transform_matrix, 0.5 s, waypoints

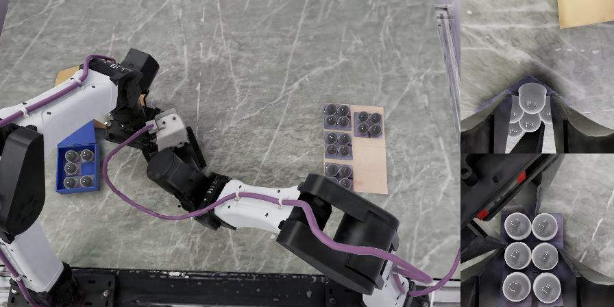R 291 115 33, 76 41 -51, 48 -88 1, 50. L 313 151 30, -2 0 -100, 97 -26 -2, 36. Camera 15 -10 833, 33 0 -94, 3 -100 1
right matrix: 0.443 0.479 0.758 0.291 0.253 -0.878 0.407 0.115 0.860 0.011 -0.510 0.033; gripper: 0.050
left matrix: 0.255 0.967 -0.016 0.313 0.967 -0.255 0.001 0.151 -0.003 -0.016 -1.000 0.030; gripper: 0.036

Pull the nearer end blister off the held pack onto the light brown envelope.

right matrix: 0.443 0.483 0.755 0.292 0.254 -0.876 0.410 0.116 0.859 0.010 -0.511 0.033; gripper: 0.045
left matrix: 0.255 0.967 -0.010 0.315 0.967 -0.255 -0.003 0.150 -0.005 -0.009 -1.000 0.028; gripper: 0.031
